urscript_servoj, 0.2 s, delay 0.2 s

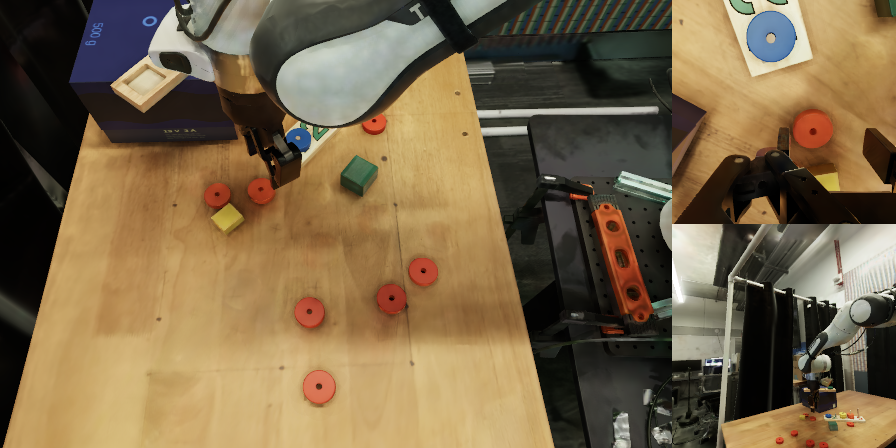R joints 11 26 -12 -105 8 132 -42, 650 6 62, 3 1 -100, -59 80 -1, 54. Camera 545 335 554, 2 -45 -89, -100 -6 0
servoj([0.1912, 0.4462, -0.2062, -1.8332, 0.1448, 2.2964, -0.7372])
rq_move(88)

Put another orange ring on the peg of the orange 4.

servoj([0.1946, 0.5752, -0.2024, -1.7518, 0.1650, 2.3137, -0.6986])
rq_move(89)
